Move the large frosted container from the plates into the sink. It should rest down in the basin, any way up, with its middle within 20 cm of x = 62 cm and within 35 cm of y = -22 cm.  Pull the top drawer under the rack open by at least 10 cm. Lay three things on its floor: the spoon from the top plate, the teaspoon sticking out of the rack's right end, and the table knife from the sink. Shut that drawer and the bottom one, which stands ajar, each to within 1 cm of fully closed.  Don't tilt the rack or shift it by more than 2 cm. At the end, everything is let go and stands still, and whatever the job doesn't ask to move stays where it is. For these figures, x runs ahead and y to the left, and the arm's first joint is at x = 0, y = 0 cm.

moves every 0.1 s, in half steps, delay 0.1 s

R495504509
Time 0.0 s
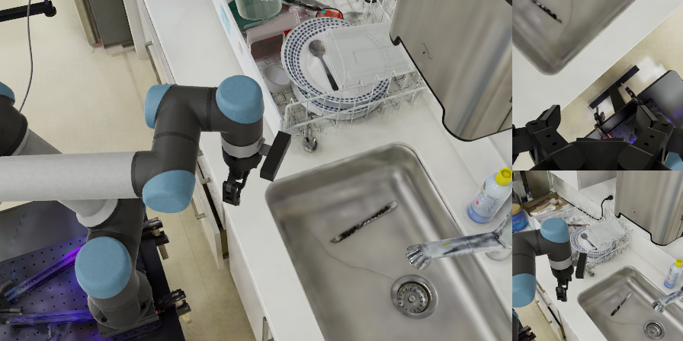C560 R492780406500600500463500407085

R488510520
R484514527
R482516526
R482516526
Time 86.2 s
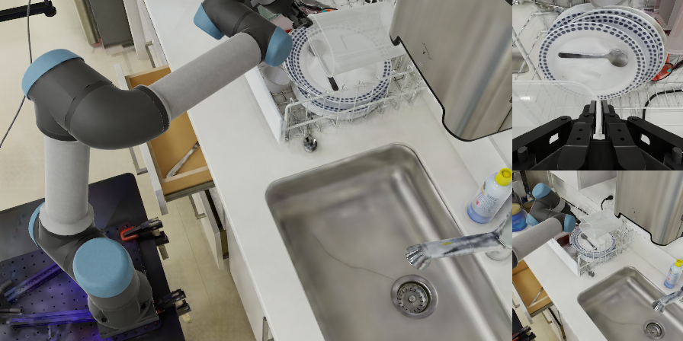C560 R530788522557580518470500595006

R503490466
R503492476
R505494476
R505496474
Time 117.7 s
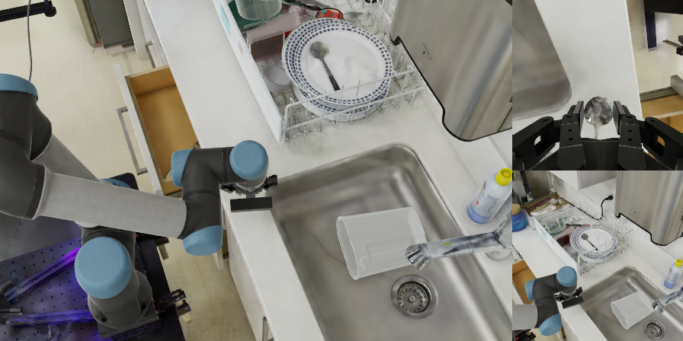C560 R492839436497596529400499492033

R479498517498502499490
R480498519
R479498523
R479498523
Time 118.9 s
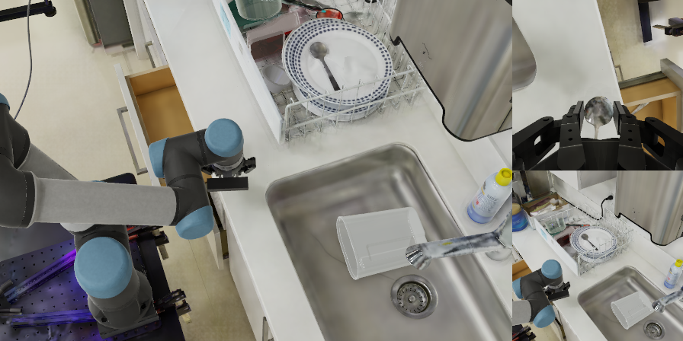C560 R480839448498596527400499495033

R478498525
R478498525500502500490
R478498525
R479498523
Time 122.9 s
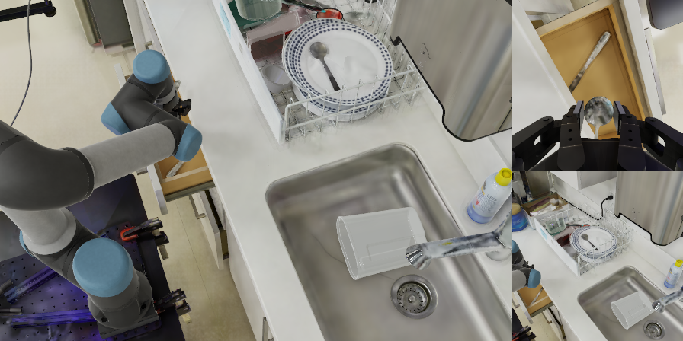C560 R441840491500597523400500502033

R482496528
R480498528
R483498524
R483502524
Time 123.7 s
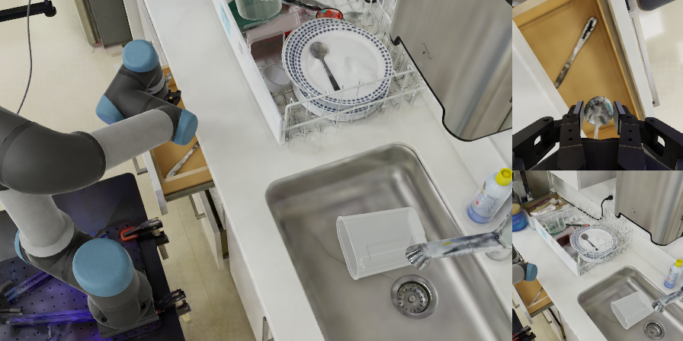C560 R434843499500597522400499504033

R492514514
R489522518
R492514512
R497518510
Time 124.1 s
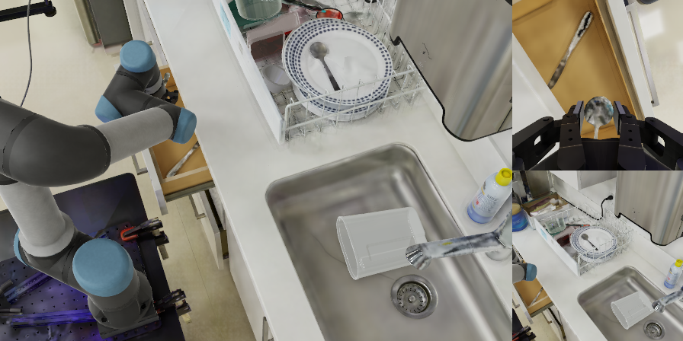C560 R432846502500597523400499504033

R500522506
R498530506499502498490
R496530505
R497522503
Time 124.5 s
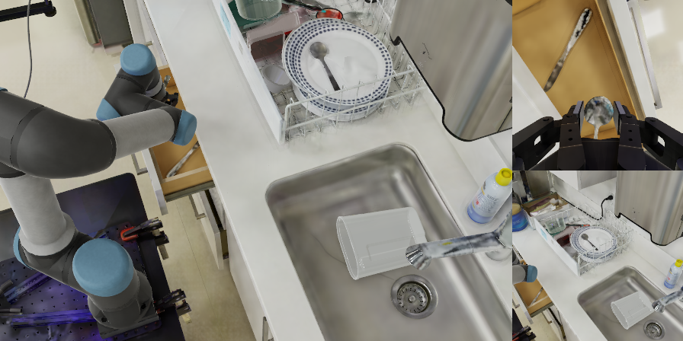C560 R431851503501598522400500505033

R501524502
R502526501
R502532501
R502532501502502501490
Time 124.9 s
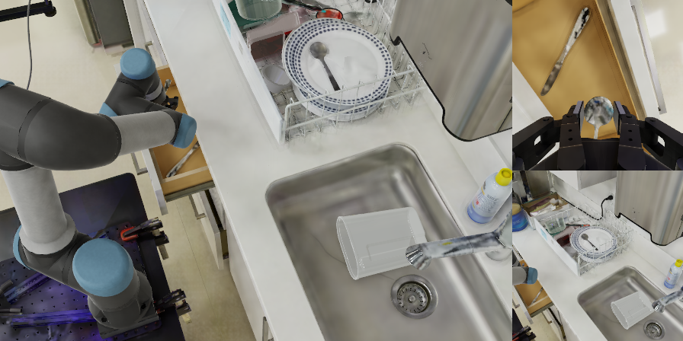C560 R431856503501598522400500505033

R504532501
R504534501500504500490
R504528501
R506528502500510500490
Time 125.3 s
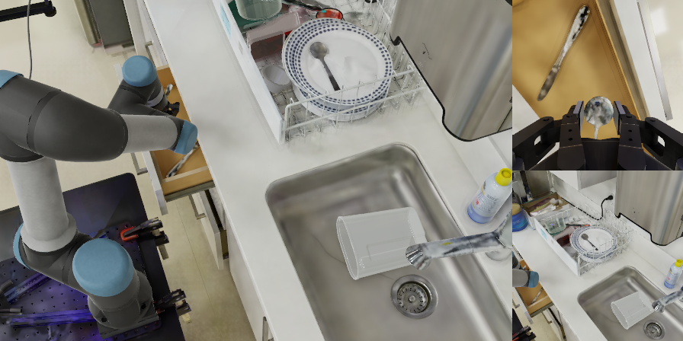C560 R432862503502598522400500507033

R508528502500516500490
R510532503500522500490
R510532503500522500490
R508522502502516501490
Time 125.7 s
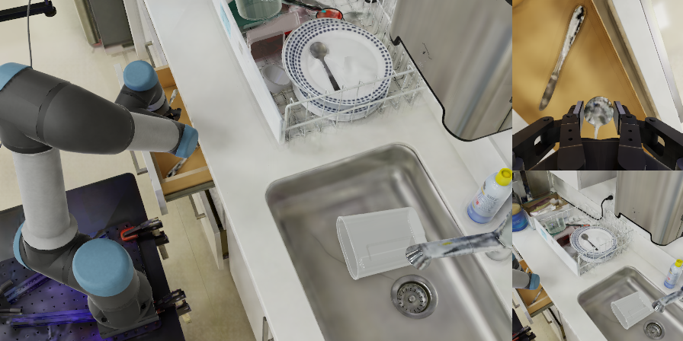C560 R433867503504597522402500518033

R510520503500520500490
R511522505500526500490
R513524506500530500490
R513524506502530501490
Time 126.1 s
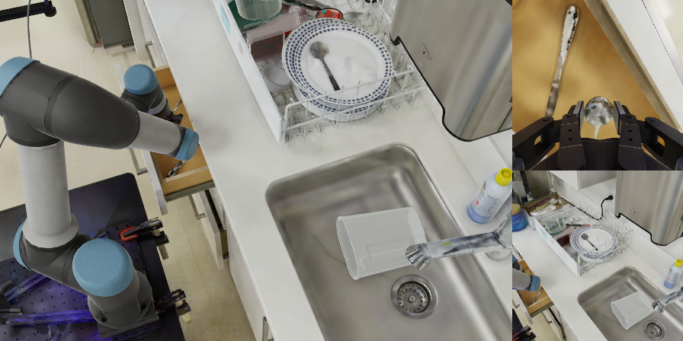C560 R435872504507598521405500532033

R515524506500532500490
R513522506500530500490
R512520508500528500490
R512520508502528499490
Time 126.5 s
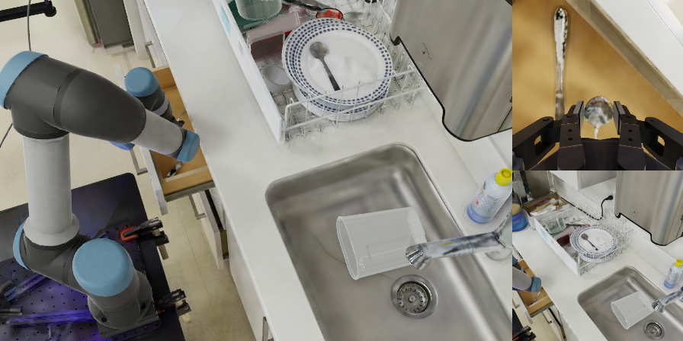C560 R437876504511598519413500549033

R512522508500530500490
R510520507500522500490
R509518507500516500490
R507518506502510499490
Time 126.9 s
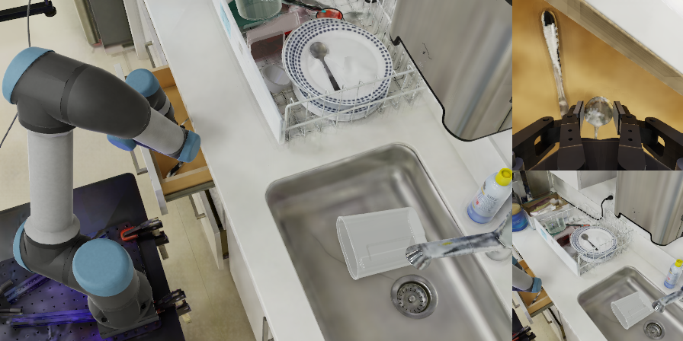C560 R438880505513598517420500561033

R505516505502510499490
R505514505500510500490
R503510503500508500490
R503508503
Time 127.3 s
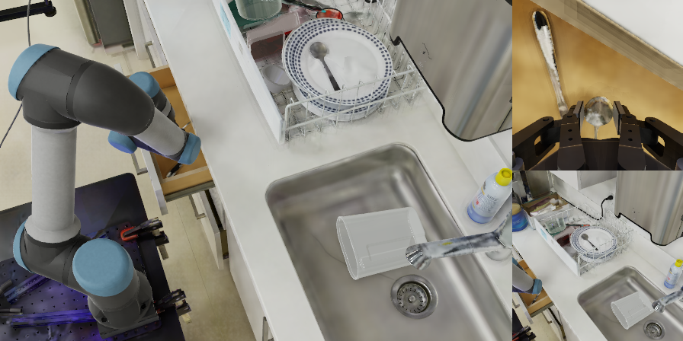C560 R439883505515598517425500566033

R503508503
R503510503
R501510502
R503508503
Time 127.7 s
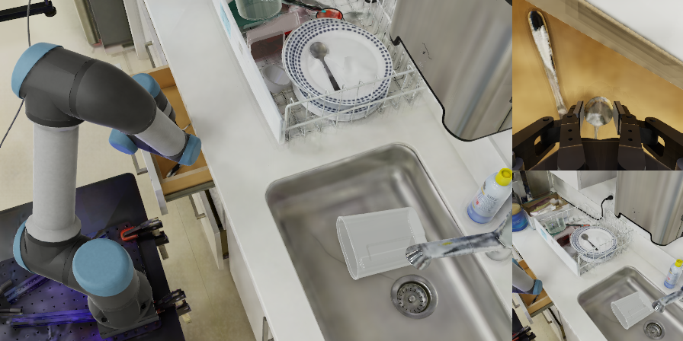C560 R439885505515597517425500566033

R503508503
R503506503
R503506503
R503504503
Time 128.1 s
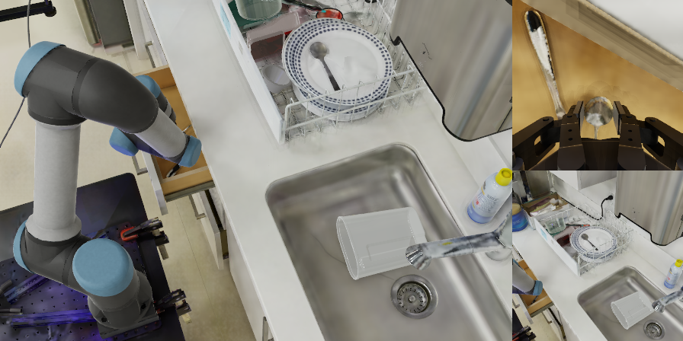C560 R439886505515598517425500566033

R503504503
R503504503
R503504503
R503504503
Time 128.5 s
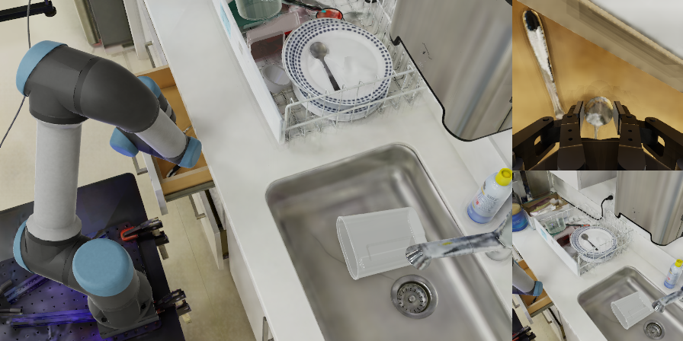C560 R439888505515597517425500566033

R503502503
R503502503
R503504503
R503504503
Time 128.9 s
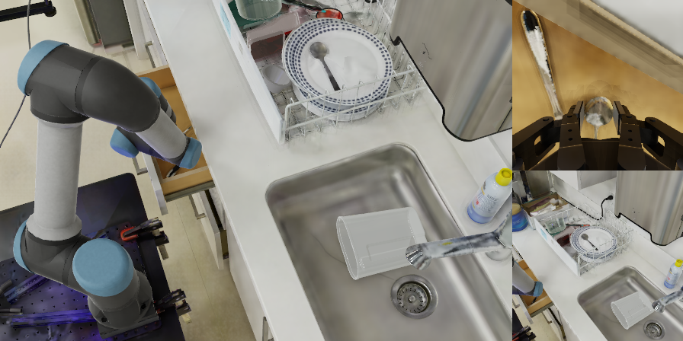C560 R439888505515597517425500566033

R503504503
R505502504
R505500504500500500515
R503498503500500500515
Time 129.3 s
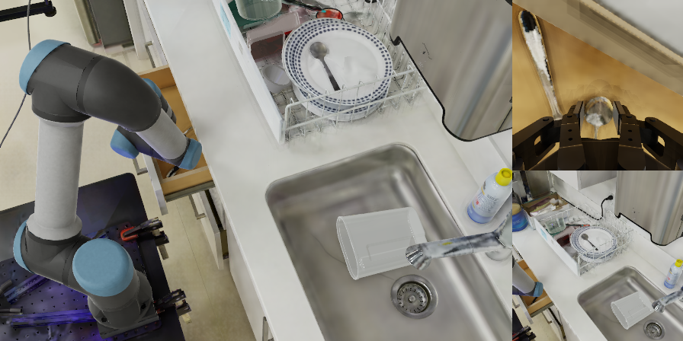C560 R439889505515598517425500566033

R503498503500500500515
R505496504502502499509
R503498503
hold
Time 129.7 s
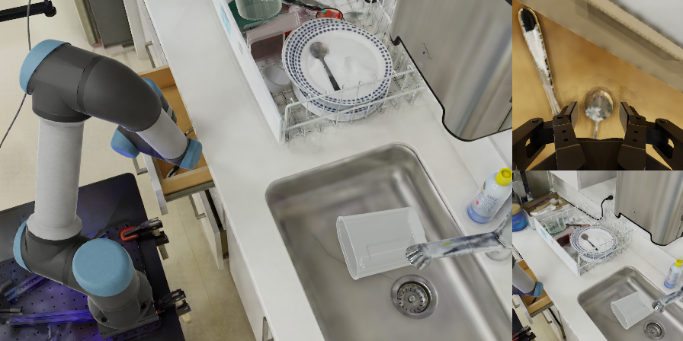C560 R439889505515597517425500567048

hold
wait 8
R498486499497508503500
R496474499495518505500
R494448498495532505500
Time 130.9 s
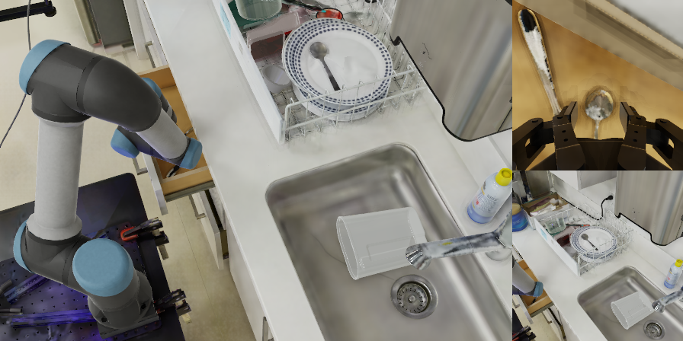C560 R439888505514598515429500570048

R492436498496538505500
R494404500500534500500
R498384501504526495500
R499368504507518491500
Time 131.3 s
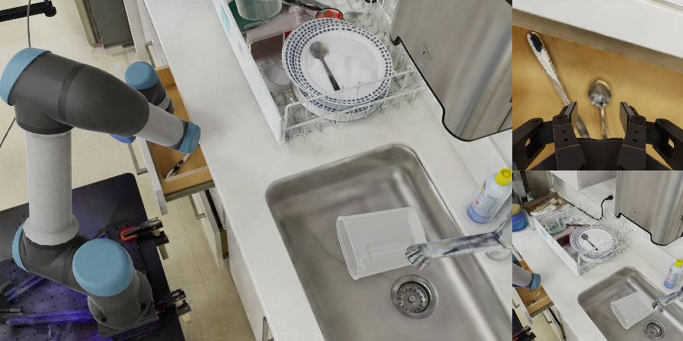C560 R438873505517598510445501583048

R499368502507518491500
R503378505507516491500
R509386507504514493500
R522400510504510495500
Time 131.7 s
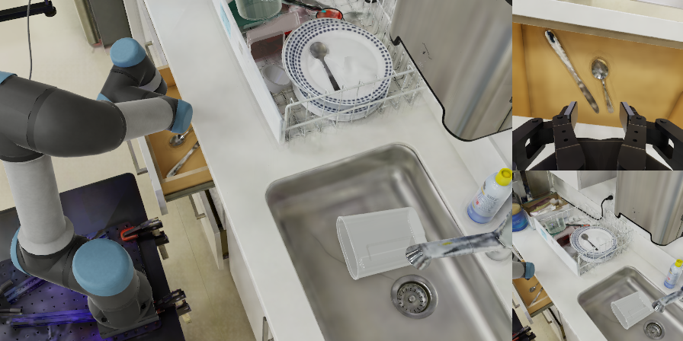C560 R439854505522597511453500588048

R530404512503506497500
R551404518503504497514
R566400523501502498514
R578398526500502500512
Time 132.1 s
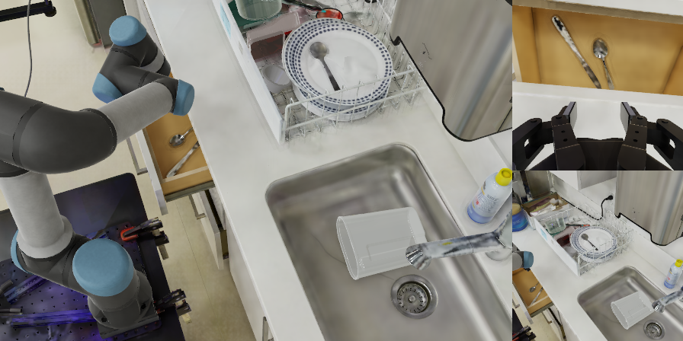C560 R447835508525596511457500590061

R580400526
R583406523502498499500
R584414519502494499500
R565442512502494499500
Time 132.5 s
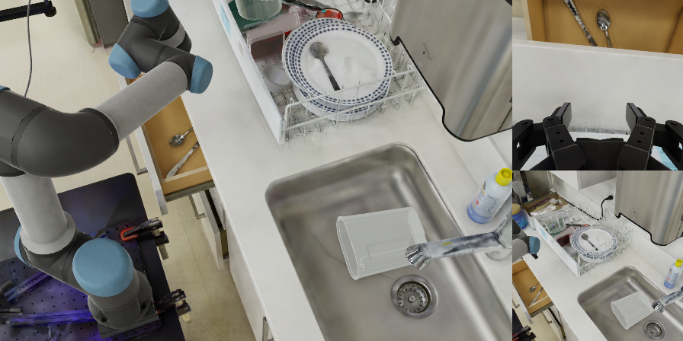C560 R462819512525596512456500590062

R543464508500494500500
R528480504
R529480502500496500500
R531482502502496499500
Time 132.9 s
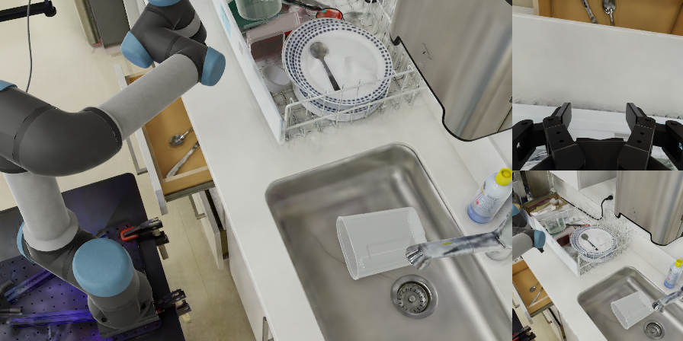C560 R469813513525596513454501589062

R531484502
R524484503502496501500
R524486503500494500500
R527490501500494500500
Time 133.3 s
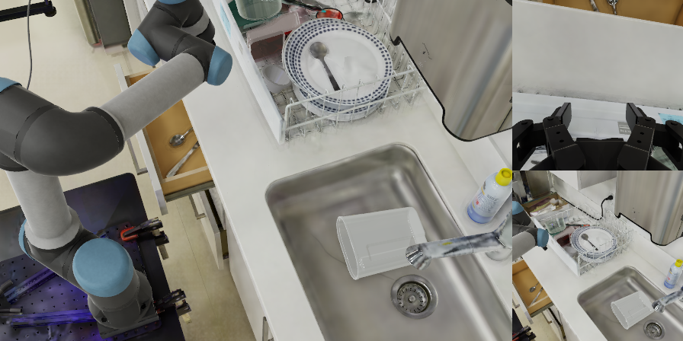C560 R474811513525596514451500587062

R533490501501494498500
R535490501502494499500
R533490501502492499500
R533490501502492499500
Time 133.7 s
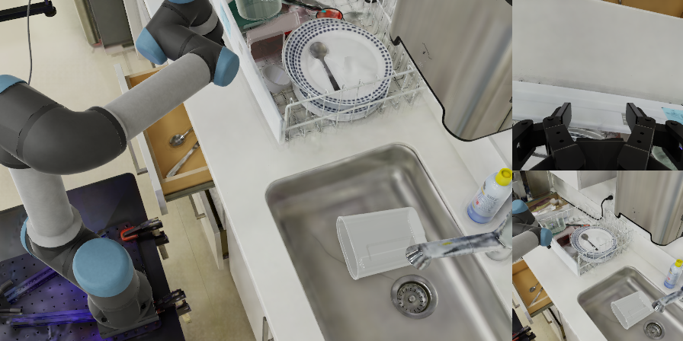C560 R480810514526595516448500585062

R527492501
R529494502500494500500
R529496500500492500500
R534496497501490498500
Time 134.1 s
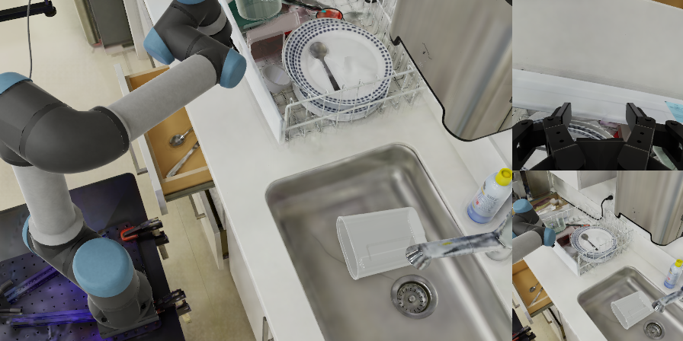C560 R484809513525595517445500584062

R534498497502492499500
R534498499502492499500
R534500499500492500500
R534498499501490498500
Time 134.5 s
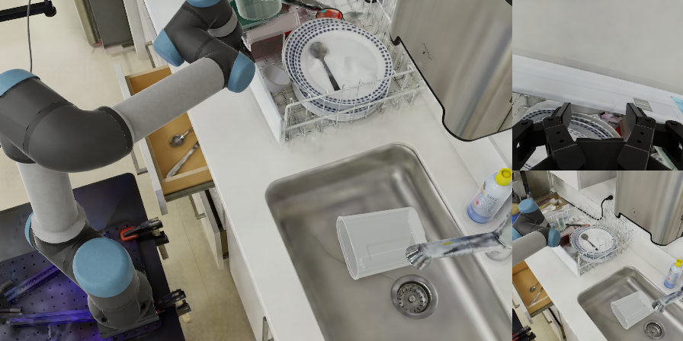C560 R490809513525595519441500580062

R530500498501492498500
R530500498502492499500
R530502498500492500500
R534500497500492500500
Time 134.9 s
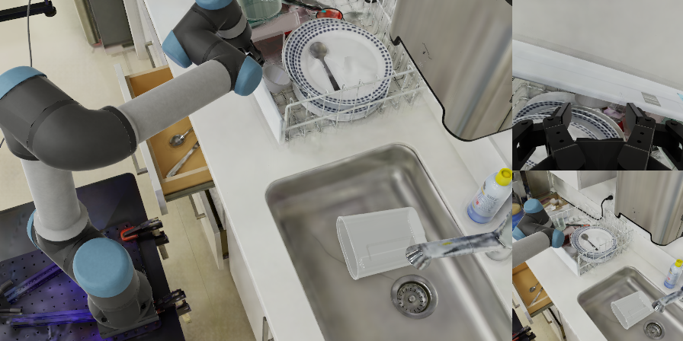C560 R496809513526595520437501577062

R534500497501492498500
R534500497502492499500
R534500497502490499500
R534502497502490499500
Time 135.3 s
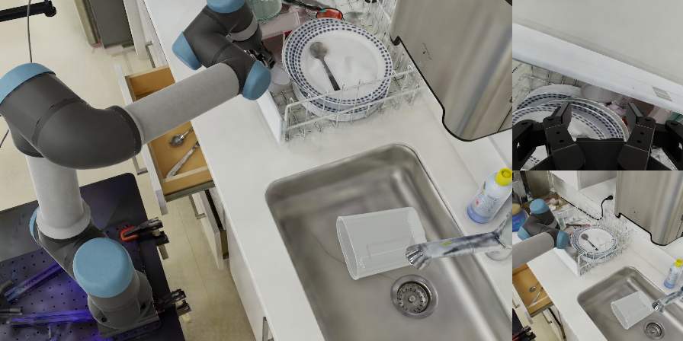C560 R502809512525594522432501573062

R530500498501492498500
R530500498501492498500
R530500498500492500500
R532502496502490499500
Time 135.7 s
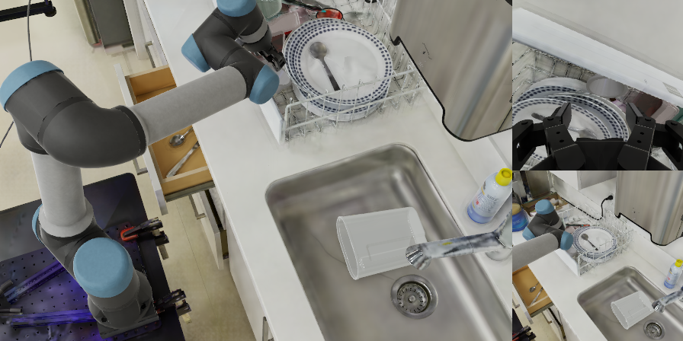C560 R508809511525594524428501570062

R530500498502492499500
R528500497502492499500
R525500499500494500500
R523500498500494500500
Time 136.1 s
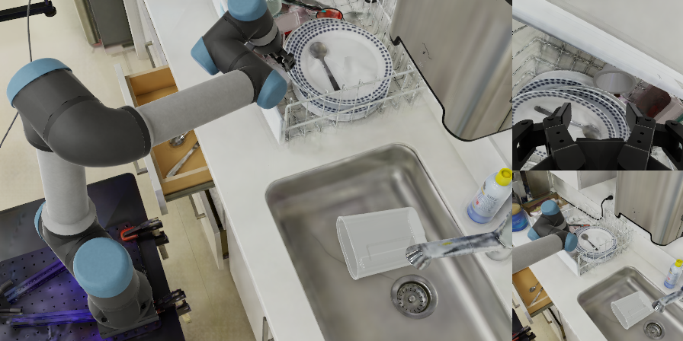C560 R512810511524593526425501567062

R521500500501494498500
R517500499
R516500500502496501500
R513500497500496500500
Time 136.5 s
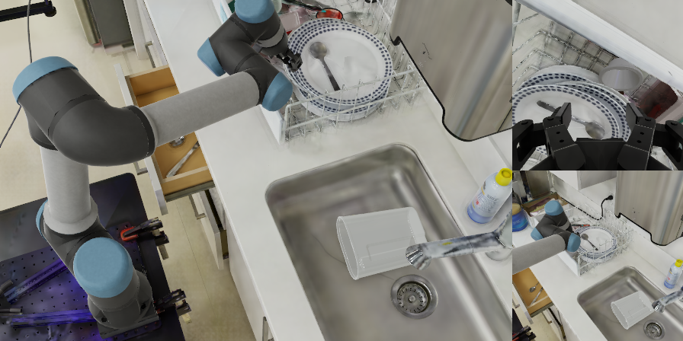C560 R516810511524593527423502564062

R513500499
R511500499
R513500499502498501500
R511500499
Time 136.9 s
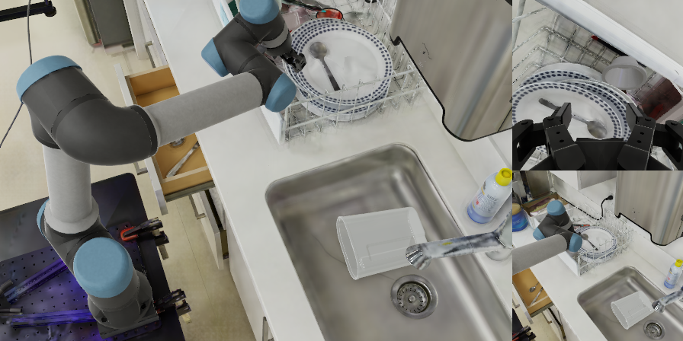C560 R518810511524593527422502563062

R511498499502496501500
R508500500
R509498498
R506500500500498500500
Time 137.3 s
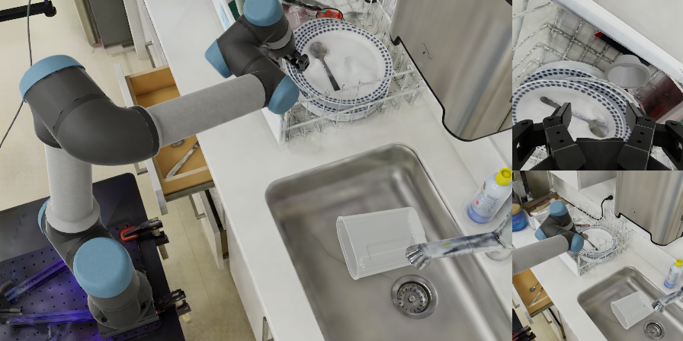C560 R519810510524593528421501562062

R506498500
R506498500
R506498500500498500500
R506500500
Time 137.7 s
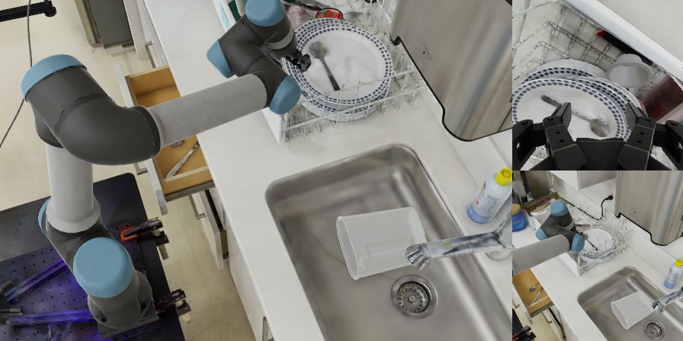C560 R520810510523593528421502561062

R506500500
R506498500500498500500
R506498500
R506498500
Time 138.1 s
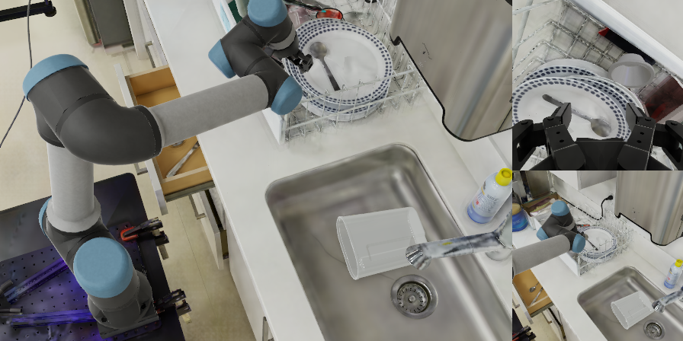C560 R521810510523593528420502560062

R506500500502498501500
R504500499
hold
hold
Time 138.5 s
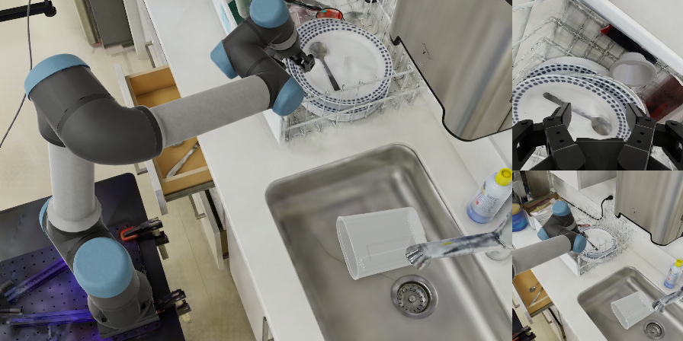C560 R522810510523593529419502559062

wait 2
R503502505500510500500
R506504508499520502500
R508508515501534504500
R510508517501538504500
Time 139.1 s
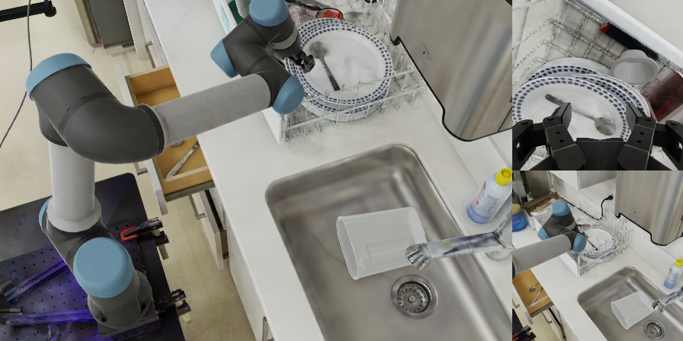C560 R523811511525593527426500567062

R509510519501544504500
R509508519501542504500
R509510521502544507500
R509508521502542507500
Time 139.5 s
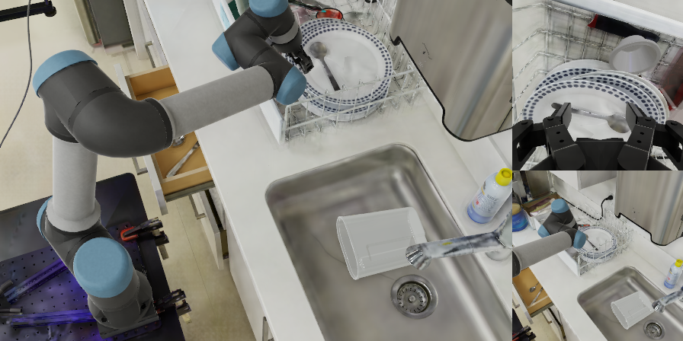C560 R526813514528594520447498585062

R509510521500544506500
R509508521501542504500
R508510523501544504500
R509508521501542504500
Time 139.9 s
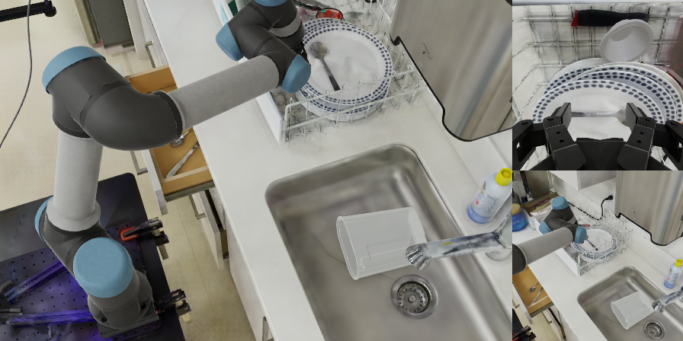C560 R528815517529595513472495596062

R507508521500544506500
R509508521501542504500
R508508523503544505500
R508508523501542504500
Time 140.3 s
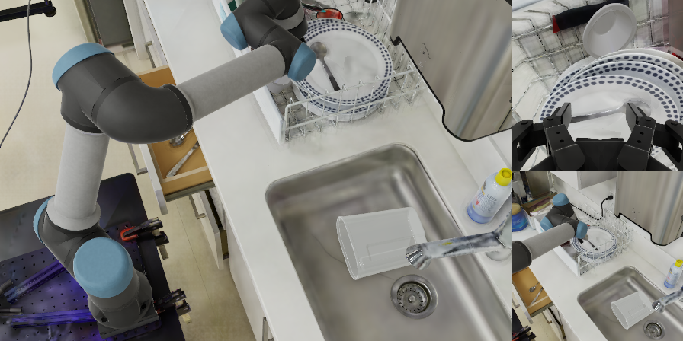C560 R530816520529596506496494600062

R508506523500544506500
R508506523500542506500
R508506523501544504500
R508506523501542504500
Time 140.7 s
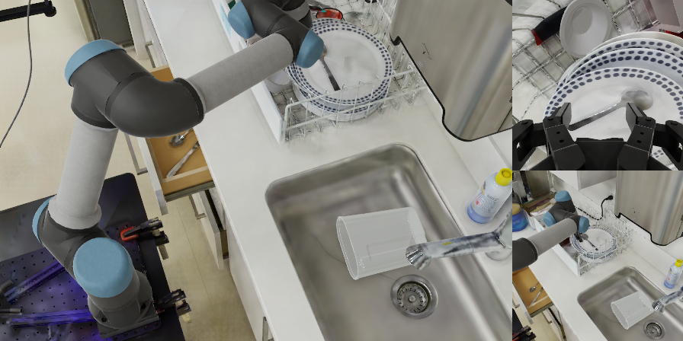C560 R532818524525597499527494596062

R510506525501544504500
R510504525503542505500
R508504525501542504500
R508502523501538504500
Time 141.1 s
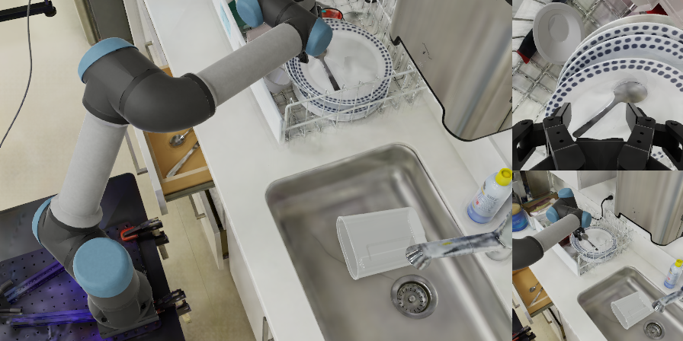C560 R534819527522597494550494587062

R505502518501528504500
R504502516501524504500
R504502516501524504500
R506500516501528502500
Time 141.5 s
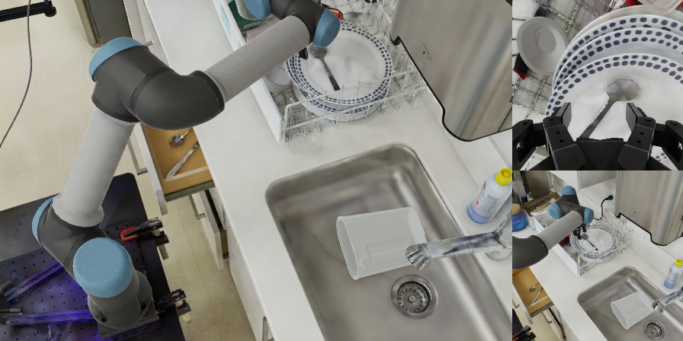C560 R535819530517598490567496574062

R503500513501518502500
R503502511499516502500
R503502511499516502500
R505502512499520502500
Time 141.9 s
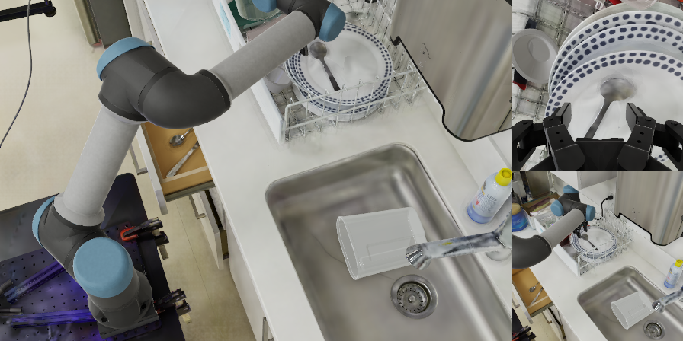C560 R536819532514598488574497567062

R503502511501518502500
R503502511501514502500
R502502509502512501500
R502500509500512500500
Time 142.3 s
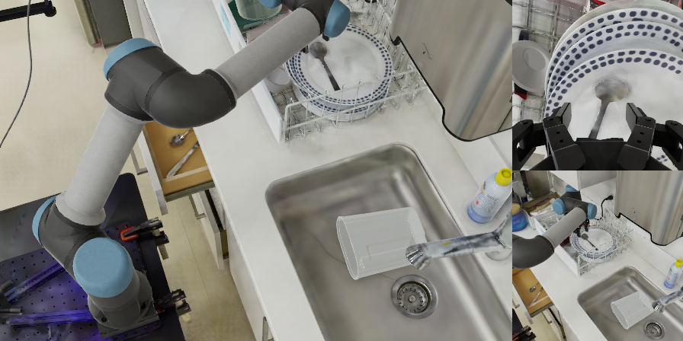C560 R537820533512599488582498558062

R502500507499512502500
R502500509499512502500
R502502509501510502500
R502502507500510500500
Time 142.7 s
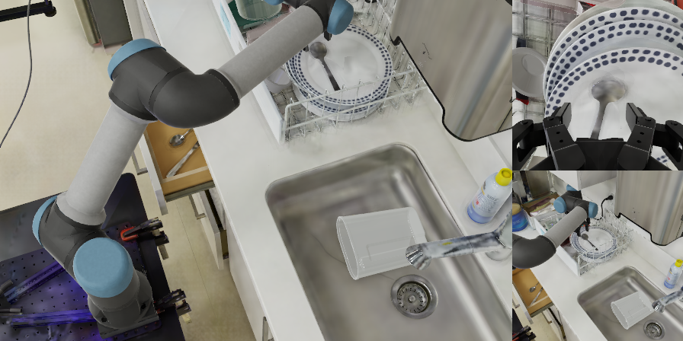C560 R538820534510599487585498552062

R502502507499508502500
R502500507500508500500
R500500506502506501500
R501500504502508501500
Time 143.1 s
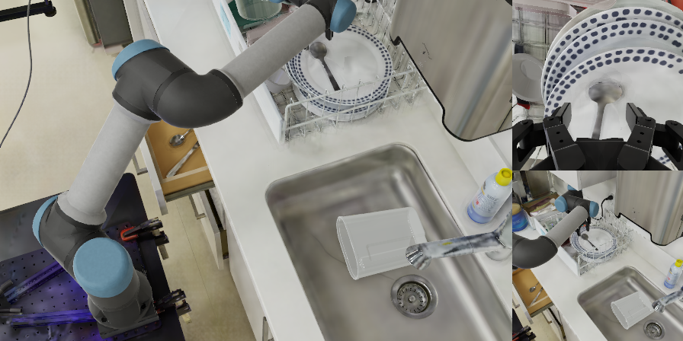C560 R538820535509599486588499547062

R500500506499508502500
R502500507499510502500
R502500507499508502500
R500502506500508500500
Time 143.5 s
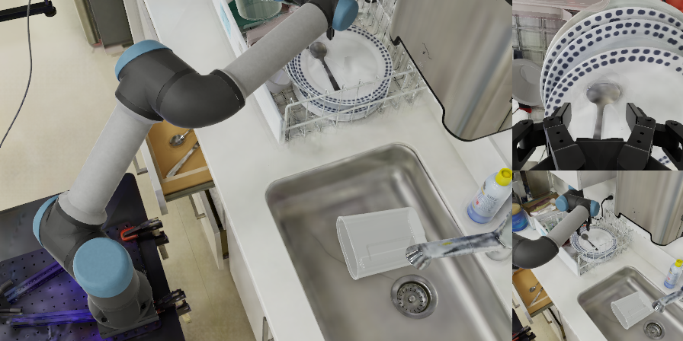C560 R539820536507599486591500542062

R501500504500506500500
hold
hold
hold
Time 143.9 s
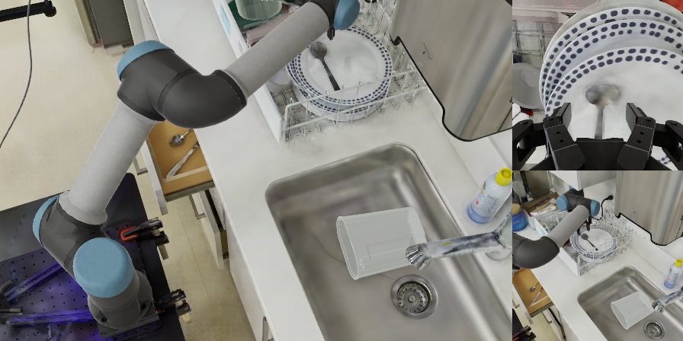C560 R539820536507599486592500540062

hold
R499508502
R501514502500502500500
R501518502
R502516501
R502516501500502500500
